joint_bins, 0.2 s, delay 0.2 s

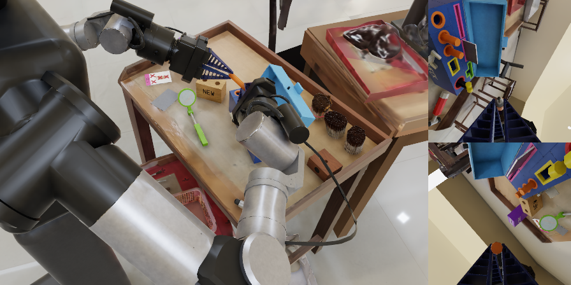R joints -29 -55 35 -104 -96 23 -12, 455 -60 214, 55 73 -40, -64 6 -77, 14. L joints -20 34 -26 -114 44 36 -8, 455 2 218, 65 -66 -38, 45 -6 89, 13. Camera -23 -537 853, 39 48 -79, 78 -63 0

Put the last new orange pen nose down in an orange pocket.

128 128 128 128 128 128 128 0 128 128 128 128 128 128 128 80
